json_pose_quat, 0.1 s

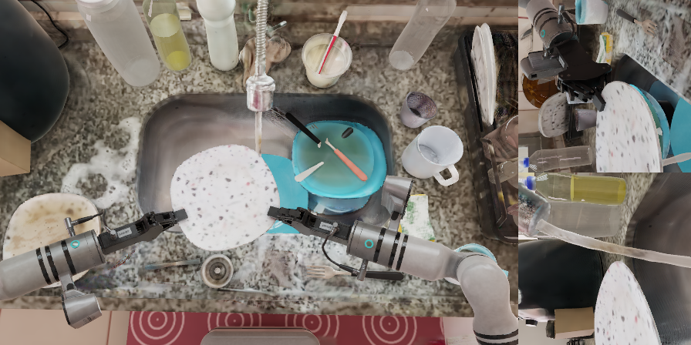R 350 -20 253, 32 90 -28, -11 -26 -96, 4. L 342 143 259, 42 -84 -34, -15 30 -94, 3. Camera 223 3 909, 29 1 -96, 1 -100 0
{"right": {"position": [0.350, -0.020, 0.253], "rotation": [0.590, -0.788, 0.145, -0.097], "gripper": 0.004}, "left": {"position": [0.342, 0.143, 0.259], "rotation": [0.134, -0.188, 0.795, -0.561], "gripper": 0.003}}

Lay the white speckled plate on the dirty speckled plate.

{"right": {"position": [0.349, -0.020, 0.252], "rotation": [0.589, -0.789, 0.144, -0.096], "gripper": 0.000}, "left": {"position": [0.341, 0.145, 0.260], "gripper": 0.018}}
